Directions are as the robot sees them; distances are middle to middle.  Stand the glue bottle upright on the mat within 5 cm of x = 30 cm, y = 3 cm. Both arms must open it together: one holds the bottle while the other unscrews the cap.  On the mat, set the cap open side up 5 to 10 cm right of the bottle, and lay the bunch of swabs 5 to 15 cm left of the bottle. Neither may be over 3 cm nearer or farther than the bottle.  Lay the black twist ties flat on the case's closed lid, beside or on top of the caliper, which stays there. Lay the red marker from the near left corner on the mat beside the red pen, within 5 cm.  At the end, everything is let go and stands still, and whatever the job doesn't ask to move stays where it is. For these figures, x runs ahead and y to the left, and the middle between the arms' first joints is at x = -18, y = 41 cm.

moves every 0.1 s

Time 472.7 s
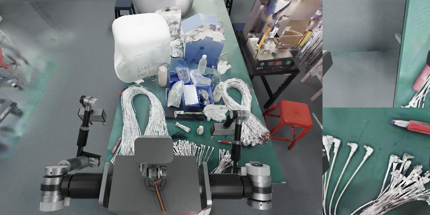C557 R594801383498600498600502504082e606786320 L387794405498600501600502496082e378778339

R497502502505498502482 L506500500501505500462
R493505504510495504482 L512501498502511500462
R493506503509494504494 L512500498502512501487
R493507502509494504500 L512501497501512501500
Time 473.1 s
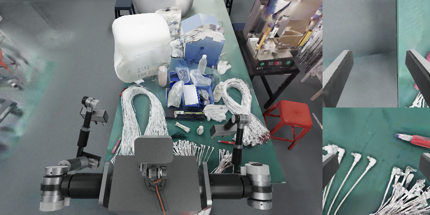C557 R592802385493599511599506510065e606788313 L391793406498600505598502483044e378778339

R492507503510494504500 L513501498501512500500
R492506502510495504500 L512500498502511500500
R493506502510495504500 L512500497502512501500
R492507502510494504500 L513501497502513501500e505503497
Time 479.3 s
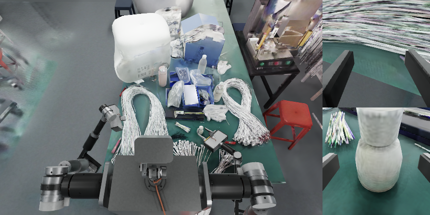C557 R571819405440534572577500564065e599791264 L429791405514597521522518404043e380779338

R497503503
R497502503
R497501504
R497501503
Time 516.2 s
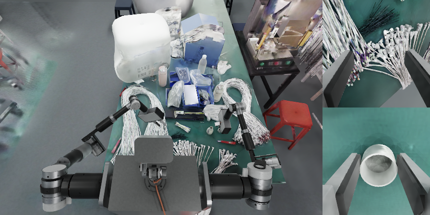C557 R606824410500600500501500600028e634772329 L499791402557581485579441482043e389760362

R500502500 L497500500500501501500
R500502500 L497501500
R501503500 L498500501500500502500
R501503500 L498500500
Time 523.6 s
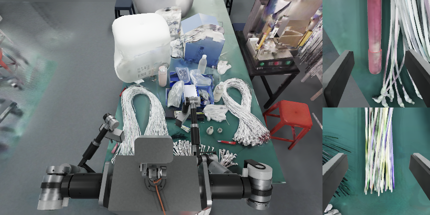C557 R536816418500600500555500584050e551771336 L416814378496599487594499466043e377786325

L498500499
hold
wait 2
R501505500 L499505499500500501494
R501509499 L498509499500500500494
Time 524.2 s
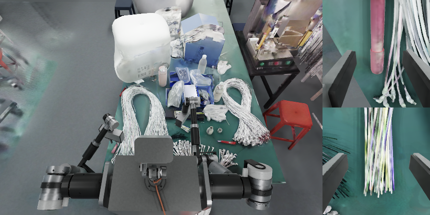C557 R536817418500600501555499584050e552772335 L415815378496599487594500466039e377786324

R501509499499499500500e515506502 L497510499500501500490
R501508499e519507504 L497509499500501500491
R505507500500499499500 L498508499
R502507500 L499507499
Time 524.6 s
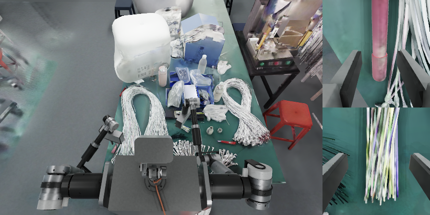C557 R536820417500600500554500584050e556774336 L414819378496599487594499466030e375787322

R501506500500499500500 L499506499
R501505500e514505502 L499506499
R501505500e517505503 L499506499e504503495
R502505500 L499505499e505503495
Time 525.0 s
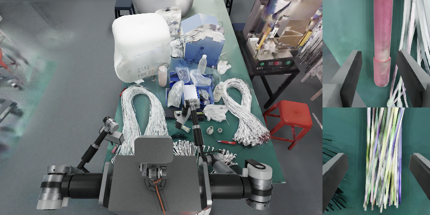C557 R536823417500600499553500585050e560775336 L413822377495599487594500465029e375787320

R501504500500499500500 L500503499
R500503500 L499503500
R500503500e510503502 L500504500
R500503500e512503503 L500504499
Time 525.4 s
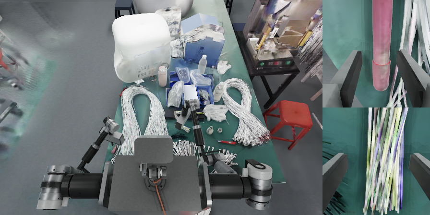C557 R535824417500600499552501585050e562776337 L414823377496599487594499465029e375788319

R503503500 L500503499
R502502500 L499502499
R500502500 L499502500
R500502500 L500503500
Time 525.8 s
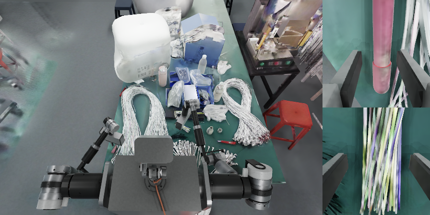C557 R536825417500600500552500585050e564776337 L414824377496599487594499465029e375788318

R500502500e509502502 L500503500e505502496
R500502500e511502503 L500502499e506502496
R502503501 L501502499
R501502501 L500502500
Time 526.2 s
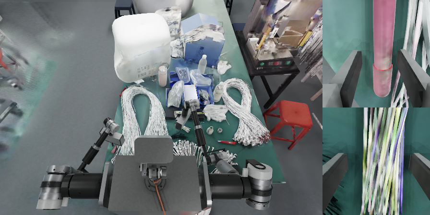C557 R536826417500600500552500585050e566776338 L413825377496599487594500465029e376788317

R500502500 L500503499
R500502500 L500503499
R500502500 L499502500
R500502500e508501502 L499502500
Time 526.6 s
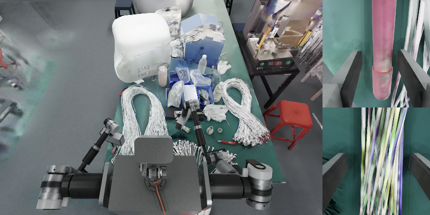C557 R536827417500600500552500585050e566776338 L413826377496599487594499465029e376788317

Re508501502
R502500501
hold
hold
R500500500500500500495 L500500500500501500495
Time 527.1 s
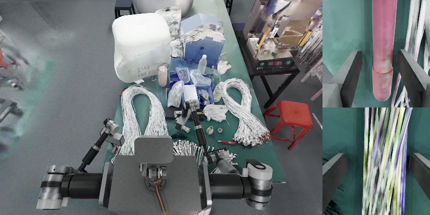C557 R536827417500600499552501585049e568776338 L413826377496599487594499465028e376788317

R500500500500500500495 L500500500500501500495
R500500500500500500492 L500500500500500500492
R500500500500500500492 L500500500500500500492
R500500500500500500492 L500500500500500500492
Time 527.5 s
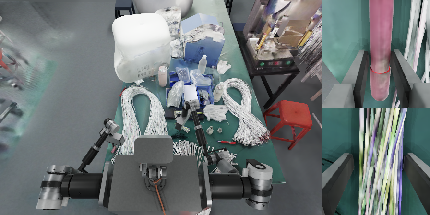C557 R536827417500600499552501585039e568776338 L413826377496599487594499465017e376788317

R500500500500500500492 L500500500500500500492
R500500500500500500492 L501500500500500500493
R500500500500500500492 L500500500500500500495
R500500500500500500492 L500500500500500500495
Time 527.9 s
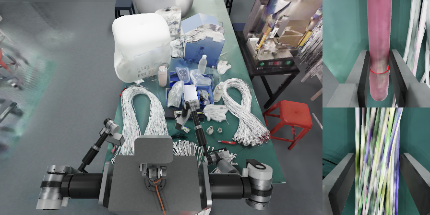C557 R536827417500600499552501585034e568776338 L413826377496599487594499465015e376788317

R500500500500500500495 L500500500500500500506
R500500500500500500495
R500497500500500500506 L500494501
R500493500 L501488502
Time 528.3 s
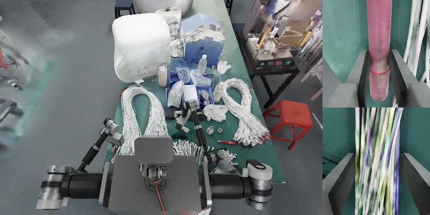C557 R536827417500600499552501585034e568776338 L413825377495599487594500465015e376788317

R500492500 L501486502
R500492500 L501487502
R500492500 L501487503
R500492500 L501486503
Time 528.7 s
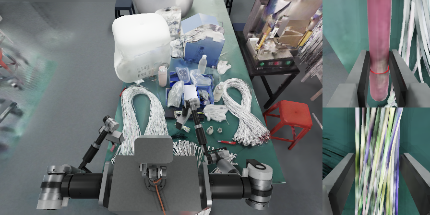C557 R536823417500600499552501586034e568776339 L413819378495599487594500465015e378788320

R501492500e508500504 L502486503
R502493500e509500504 L503486503501499498500e511500504
R504493500 L503486503501498498500e512501503
R503493499501501500500 L504488503500498498500
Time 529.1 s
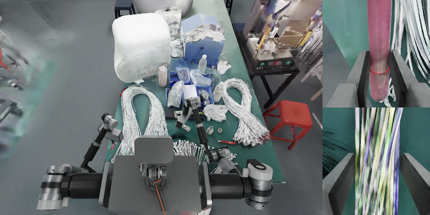C557 R537820417500600500552500585034e570776341 L414814379497599487594498466015e382787322

R504494498501502500500 L506488505500498497500
R504495498 L506488505501498497500
R505495498500502500500 L506488505501498497500
R507496497 L507488505500498497500
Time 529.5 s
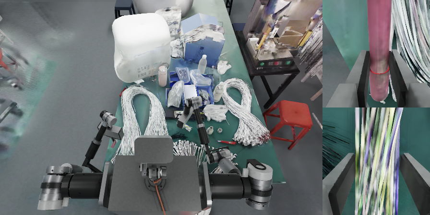C557 R539817416500600500554500584034e571776340 L417808380502599488595494469015e385787325

R506497497500502500500 L508489505500498497500
R507498497 L508491506501498497500e515499504
R507499497500502500500e509502500 L509491507501498497500e517499504
R507499497500503500500e509502500 L510491506500498497500
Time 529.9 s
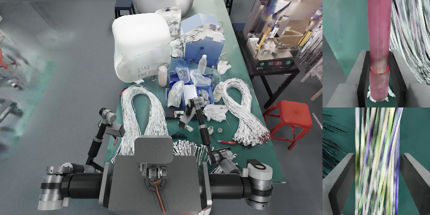C557 R542817414500600500557500582034e574777339 L421804383507599489595490472015e391786327

R508499497 L510491506500498497500
R507500497500502500500 L510492506501498497500
R507501497 L510492506501498497500
R508501497500502500500 L510492506500498497500
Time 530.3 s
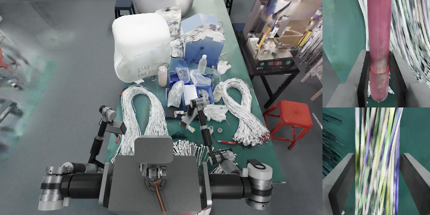C557 R545817413500600500560500580034e576778338 L425801385511599490596486475015e395785330

R508501497 L510492506500498498500
R507501497500502500500 L510492506501498498500
R507501497 L510492507501498497500
R507502496500502500500 L510492507500498497500
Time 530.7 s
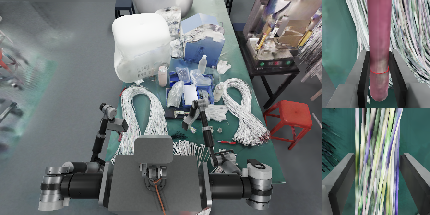C557 R548817412500600500562499579034e577779337 L429798388515598490596483478015e398783333

R507502497500503500500 L510492506500498497500
R507503497 L510492506501498497500
R507503497500502500500 L510492506501498497500e500496507
R507503497 L510492506500499497500e498496508
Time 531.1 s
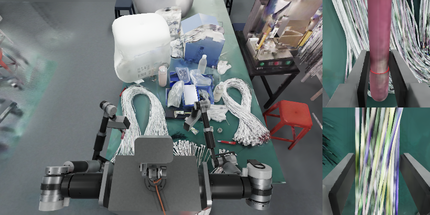C557 R551818410500600500564499577034e579780335 L433794390520598491596478480015e401782335

R506504497 L509492506500499498500
R506506498 L510492506501498497500
R505506498 L510492507501498497500
R505506498 L509492506500498498500
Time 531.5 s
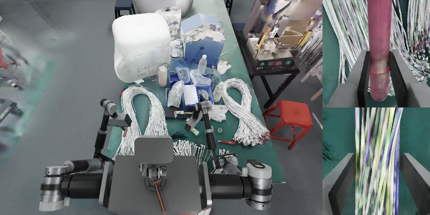C557 R553820410500600500565500576034e581782333 L437791393524597493595475482015e403780338

R504506498 L509493505500498498500e496496508
R503505498 L508494505500498497500e492497507
R502504499 L504495504
R502505500 L505495504501499499500
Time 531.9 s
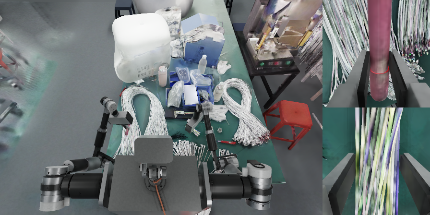C557 R554822409500600501565499576034e581782332 L440788395527596493595472485015e402779340

R501505500 L506495504501499498500
R501504499 L506495503
R501503499 L505496503500499499500e492497506
R501503500 L504497503e488497506
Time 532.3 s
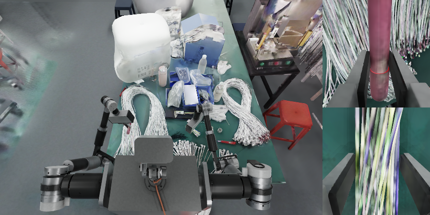C557 R555823409500600501565499576034e582783332 L443786396530595494594470486015e402778341

R501503500 L502497503500499499500
R501503499 L502498502
R500503500 L502498501
R500502500 L503498501
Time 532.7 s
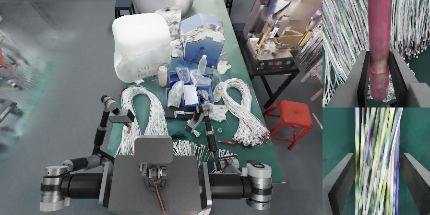C557 R555825409500600501565499576034e582783331 L444786397530595494594469487015e401777343

R500502500 L503498502500499499500e491498504
L502498502e488498504
R500501500 L500498502
R500502500 L502498501
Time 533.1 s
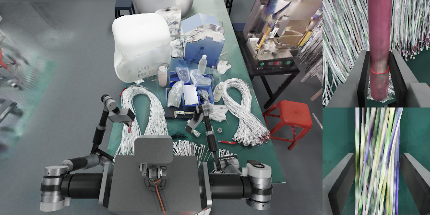C557 R555825409500600501565499576034e582783331 L445785398531595494594468488015e399777344

R501502499 L502499501500500499500
R501501499 L501499501
R500501500 L501498501e493499502
R500502500 L502498501e492498503
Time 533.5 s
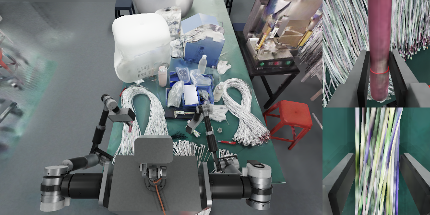C557 R555826409500600501565499576034e582783331 L446784398532594494594467488015e398776345

L501499501501499500500
R500501500 L501499501
R500501500 L501499501
R500502500 L502498502500500499500
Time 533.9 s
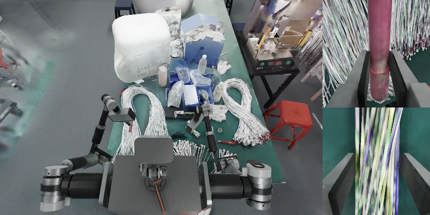C557 R555826409500600501565499576034e582783330 L446784398533594495594467488015e397776345

R500502500 L502498501
Le493499502
Le493499502
hold
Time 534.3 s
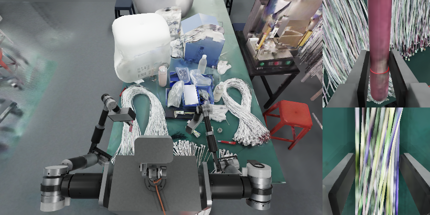C557 R555827409500600501565499576034e582783330 L447783399533594495593466488015e396775346

hold
hold
R500500500500501500515
R500500500500501500515
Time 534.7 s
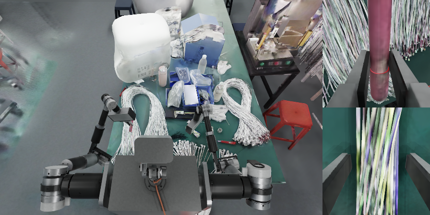C557 R555827409500600501565499576046e582783330 L447783399533594495593466488015e396775346

hold
hold
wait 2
R500494500
R500488500
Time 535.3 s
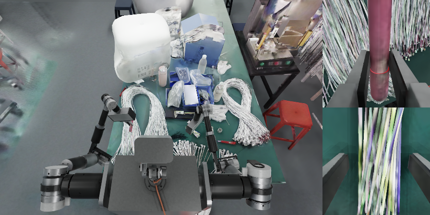C557 R556826408500600500565500576048e582783331 L447783399533594495593466488015e396775346

R500487500
R500487501
R500487501
R500486501
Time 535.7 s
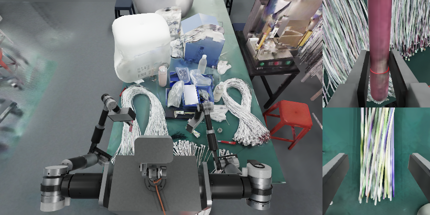C557 R556820409501600500565500576048e582782333 L446783399533594495593466488015e396775346

R500486501
R500487501
R500492500
R500498500
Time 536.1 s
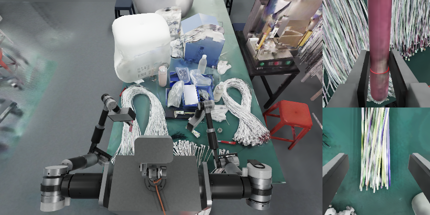C557 R556816409501600500565499576048e582781334 L446783399533594495593466488015e396775346

hold
hold
R493499500500496500500e499499502
R474497499501486501500e497497506
R453496495501474501500e495495509
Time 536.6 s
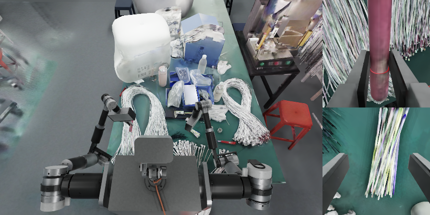C557 R548815408500600501553499585048e582780336 L446783399533594495593466488015e396775346

R441497489501465501500e494493512
R436499483501460500500e494492513
R441501477501461499500e494492513
R452504475500465498500e495492512
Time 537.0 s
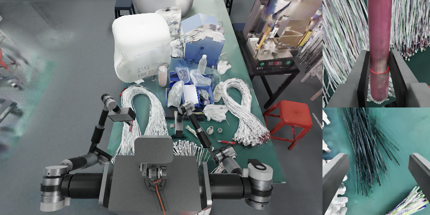C557 R523815400499600501498499600049e579777341 L446783399533594495593466488015e396775346

R465505478499473498500e496493510
R481504486499484498500e497496506
R494501495500494499500e499498502
R499501500
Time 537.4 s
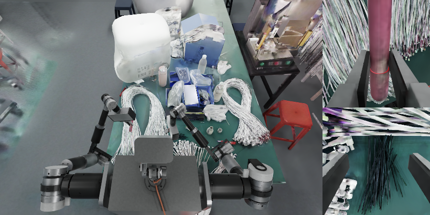C557 R515817395500600500477500597048e578776343 L446783399533594495593466488015e396775346

hold
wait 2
R500504500
R499509501
R499510501500499500500
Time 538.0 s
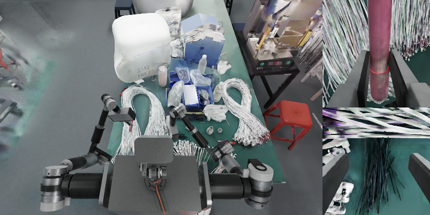C557 R514818396500600500476500597048e578776343 L446783399533594495593466488015e396775346

R500509501
R500508500500499500500
R499507500
R499505500
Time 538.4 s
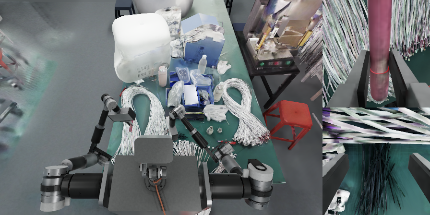C557 R514821396500600501475499597048e578776342 L446783399533594495593466488015e396775346

R500505500
R500506500
R500505500499499500500
R500504500
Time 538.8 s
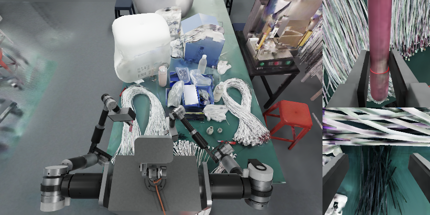C557 R514824396500600500475500597048e578777342 L446783399533594495593466488015e396775346

R500504500
R500504500
R500503500
R500503500
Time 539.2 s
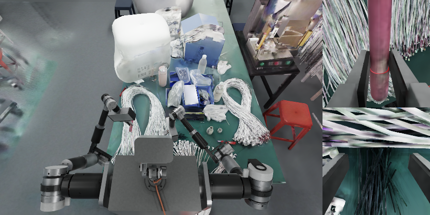C557 R514825396500600500474500597048e578777342 L446783399533594495593466488015e396775346

R500503500
R500503500
R500502500
R500502500
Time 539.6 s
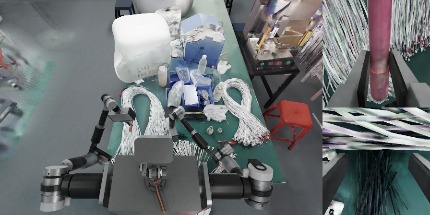C557 R514826396500600500474500597048e578777341 L446783399533594495593466488015e396775346

R500503500
R500503500
R500503500
R499502500
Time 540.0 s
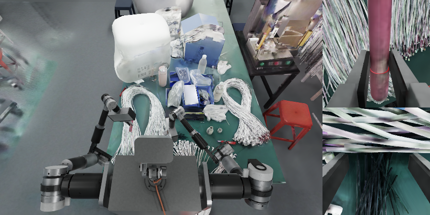C557 R513827396500600500474500597048e578777341 L446783399533594495593466488015e396775346

R500502500
R500502500
R500502500
hold
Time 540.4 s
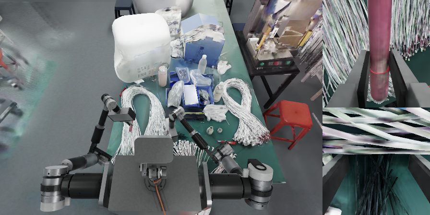C557 R513828396500600500474500597048e578777341 L446783399533594495593466488015e396775346

hold
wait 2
R500500500500499500493
R500500500500499500493
R500500500500500500485
